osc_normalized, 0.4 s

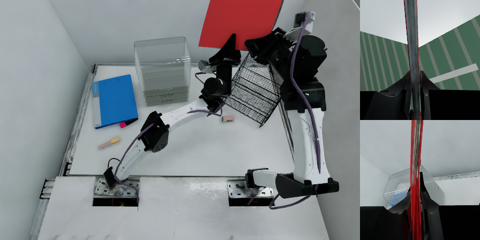R 354 -209 530, 95 32 -2, 26 -82 -52, 12. L 413 -164 496, 86 0 52, -30 80 51, 8. Camera -166 17 965, 48 0 -88, 0 -100 0

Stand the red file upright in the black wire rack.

[-0.001, 0.014, -0.007, 0.008, -0.002, 0.009, 1.00, -0.008, -0.009, 0.000, -0.004, 0.001, -0.010, 1.00]
